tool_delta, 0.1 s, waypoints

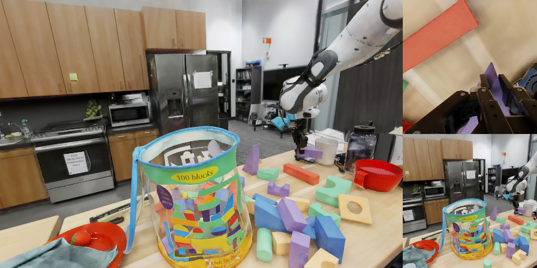R 450 345 832, 17 99 -3, 11 1 99, 19. Camera 437, -2 27 96, 100 7 0

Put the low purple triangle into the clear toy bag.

R521472471498501489482
